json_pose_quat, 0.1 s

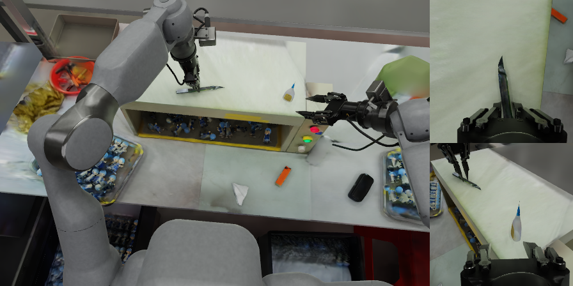R 526 -275 329, 42 66 -63, 85 -53 0, 54. L 582 42 291, 2 -17 -98, -99 -11 0, 16. Camera 51 -46 1124, 39 2 -92, 9 -100 1
{"right": {"position": [0.526, -0.275, 0.329], "rotation": [0.210, -0.789, -0.436, -0.379], "gripper": 0.054}, "left": {"position": [0.582, 0.042, 0.291], "rotation": [0.058, 0.742, -0.665, 0.065], "gripper": 0.016}}

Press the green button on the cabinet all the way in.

{"right": {"position": [0.513, -0.277, 0.324], "rotation": [0.215, -0.782, -0.429, -0.398]}, "left": {"gripper": 0.000}}
